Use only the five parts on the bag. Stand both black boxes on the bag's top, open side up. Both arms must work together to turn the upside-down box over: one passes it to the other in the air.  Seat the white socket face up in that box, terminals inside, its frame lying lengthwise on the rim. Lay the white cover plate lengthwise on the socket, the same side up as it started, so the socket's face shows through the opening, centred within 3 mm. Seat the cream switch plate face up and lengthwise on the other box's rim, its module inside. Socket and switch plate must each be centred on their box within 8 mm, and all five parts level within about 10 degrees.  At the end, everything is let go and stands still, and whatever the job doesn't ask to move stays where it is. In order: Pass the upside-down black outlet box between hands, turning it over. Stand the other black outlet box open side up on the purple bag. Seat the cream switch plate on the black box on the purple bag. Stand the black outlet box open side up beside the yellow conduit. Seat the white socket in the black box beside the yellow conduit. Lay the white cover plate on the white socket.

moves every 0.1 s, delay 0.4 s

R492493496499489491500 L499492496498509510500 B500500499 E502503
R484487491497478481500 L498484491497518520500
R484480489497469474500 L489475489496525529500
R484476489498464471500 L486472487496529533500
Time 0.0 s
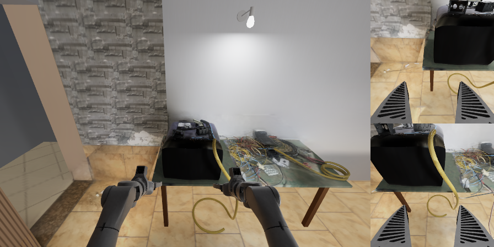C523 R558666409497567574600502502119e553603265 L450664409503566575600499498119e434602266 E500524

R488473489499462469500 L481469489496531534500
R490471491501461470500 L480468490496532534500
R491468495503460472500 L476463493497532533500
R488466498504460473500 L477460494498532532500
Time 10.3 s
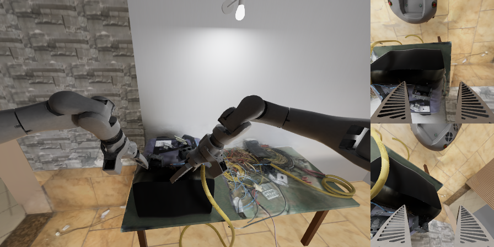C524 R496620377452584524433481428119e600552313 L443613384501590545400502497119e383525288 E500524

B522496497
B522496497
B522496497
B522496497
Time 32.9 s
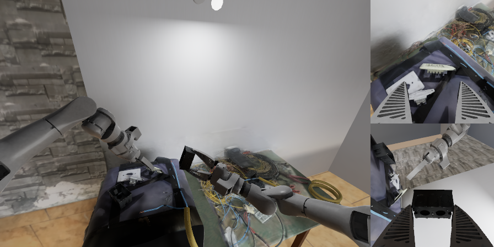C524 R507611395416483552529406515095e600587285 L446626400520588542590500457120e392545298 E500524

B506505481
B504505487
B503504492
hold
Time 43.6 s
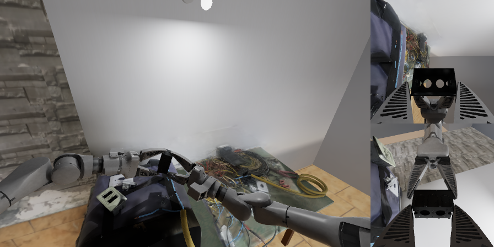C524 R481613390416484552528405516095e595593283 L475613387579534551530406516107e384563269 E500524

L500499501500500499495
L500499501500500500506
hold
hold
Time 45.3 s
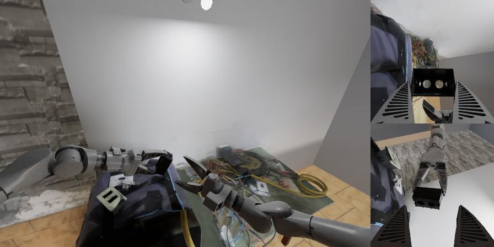C524 R498616379416483552528405516118e606590275 L471619387565556551561421508104e383558271 E500524

L498499509505511530500
L499504508503508521500
L495496514505505515500
L493505515505502509500
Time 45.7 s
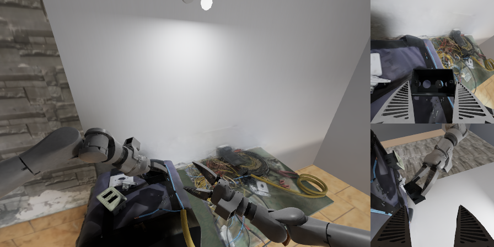C524 R504617376416484552528405516118e610588271 L465629385527583549596475490103e386552283 E500524

L496514514504501505500
L500526503e505504507
L503526498e504502505
L500507506
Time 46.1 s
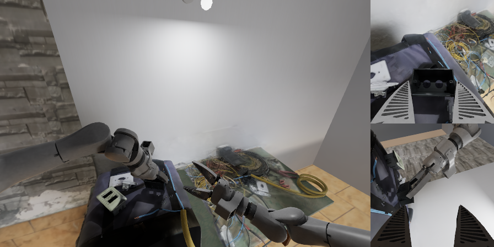C524 R504617376416484552528405516118e610588271 L463635386511586549598499481103e390546295 E500524

L500502504
L500500501501501500518
L500499500500501500518
L498483498500500501511e498484502
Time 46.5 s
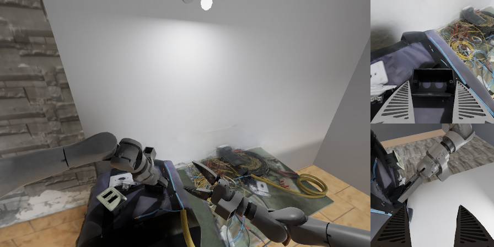C524 R504617376416484552528405516118e610588271 L463644386509587549598500481103e392546297 E500524

L497467497e495475501
L482452499498499502500
L468454492494498504500
L453468497492497506500
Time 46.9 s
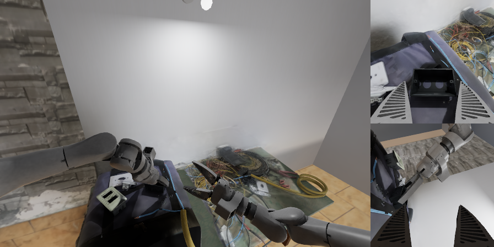C524 R504617376416484552528405516118e610588271 L463644384509587548598500480119e391543297 E500524

L444468513493495506500
L444493517492496506500
L449510523493497506500
L461523518493497505500
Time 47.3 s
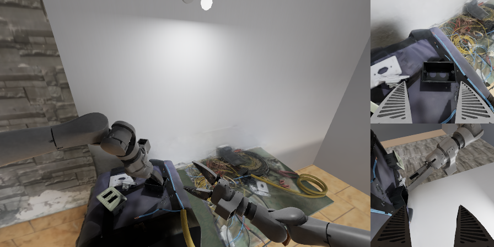C524 R504617376416484552528405516118e610588271 L452630380505592539598502483120e390531298 E500524

L469525515494498504500e520494523
L485516508496500502500e513492515
L497495510
L501496503
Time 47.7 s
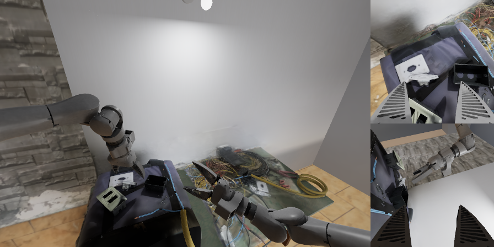C524 R504617376416484552528405516118e610588271 L431632387495596528599508489120e393523302 E500524

hold
hold
hold
hold
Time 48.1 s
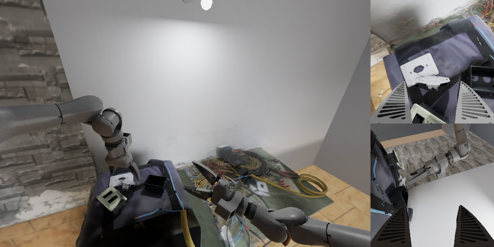C524 R504617376416484552528405516118e610588271 L427636389493597525599509489120e396522306 E500524

hold
L500515504
L499530508500499500500
L499533506
L499528504
L499516501500499500495
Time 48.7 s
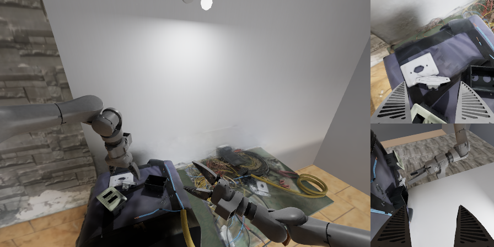C524 R504617376416484552528405516118e610588271 L427637390493597525599510488120e397523307 E500524

L500507499500499500495
L499502499500499500492
L498502499500500501492
L499502499500500501492
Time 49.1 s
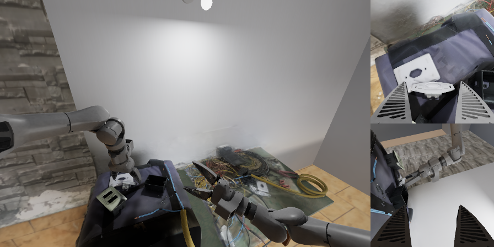C524 R504617376416484552528405516118e610588271 L427647392493597525599510489117e399526309 E500524

L499502499500499500492
L499501500500499500492
L500501499500500500492
L500500499500500500495
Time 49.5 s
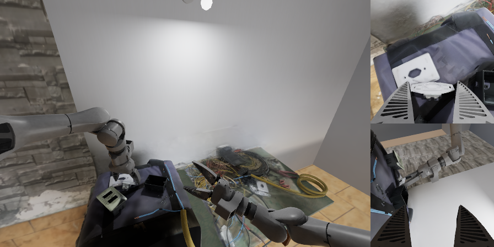C524 R504617376416484552528405516118e610588271 L427648392493597525599510490104e400527309 E500524

L500500500500500500495
L500488500500500500506
L500476499
L508459503507501498500
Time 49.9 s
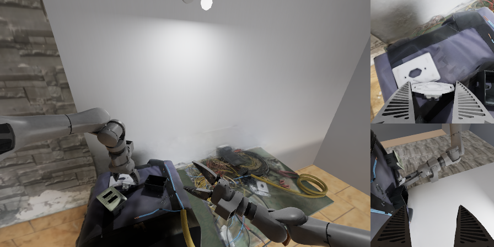C524 R504617376416484552528405516118e610588271 L427648392493596525599510490101e399527309 E500524

L515447506515503496500e471480466
L527458509528504492500e459495445
L536469515538505490500
L544482504540506488500
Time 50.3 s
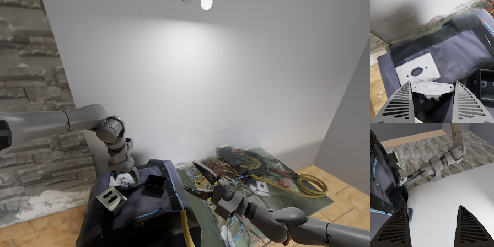C524 R504617376416484552528405516118e610588271 L428640392494596528599510490101e396525304 E500524

L545489496538505488500
L545498486535504489500
L548502481534505490500
L546508473529504491500
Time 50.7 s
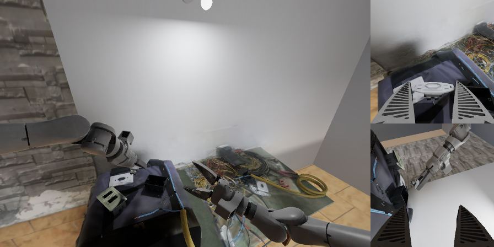C524 R504617376416484552528405516118e610588271 L441625399507570571599505485101e385528289 E500524

L543514468524503492500e525573512
L527514478511502495500
L510516488
L502501499
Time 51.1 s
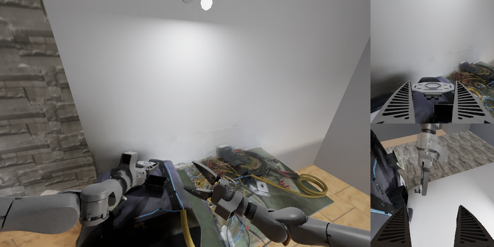C524 R504617376416484552528405516118e610588271 L457622396517526595598503481100e384545284 E500524

L501497501
L501497501
L501496501
L501497501
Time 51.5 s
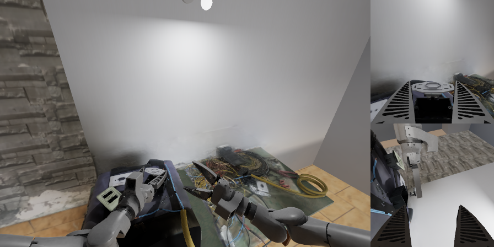C524 R504617376416484552528405516118e610588271 L464627390520517597598500480100e389559286 E500524

L501498501
hold
hold
L501511498502500500500
L501523496503499499500
